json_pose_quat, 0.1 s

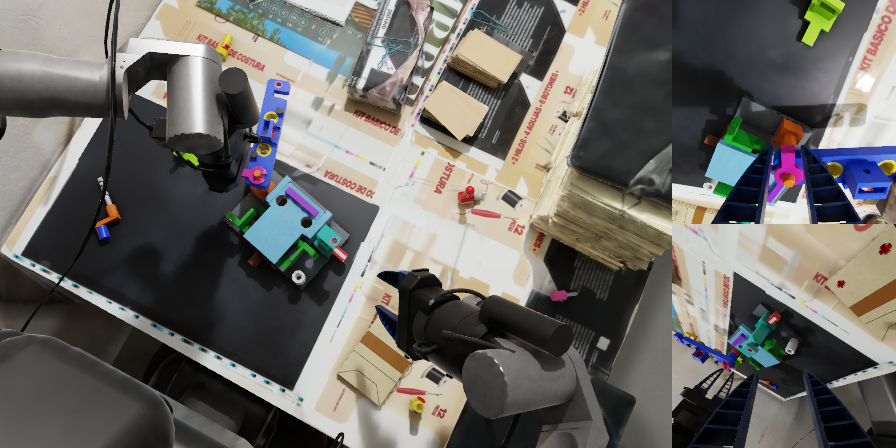R 319 -199 178, 14 55 -82, -83 -38 -40, 46. L 408 108 118, 0 0 -100, 97 26 0, 29. Camera 229 -168 971, 19 10 -98, 44 -90 0
{"right": {"position": [0.319, -0.199, 0.178], "rotation": [0.289, -0.826, 0.477, 0.080], "gripper": 0.046}, "left": {"position": [0.408, 0.108, 0.118], "rotation": [0.001, -0.609, -0.793, 0.000], "gripper": 0.029}}

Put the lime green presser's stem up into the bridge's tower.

{"left": {"position": [0.410, 0.119, 0.137], "rotation": [-0.006, -0.626, -0.780, 0.008]}}
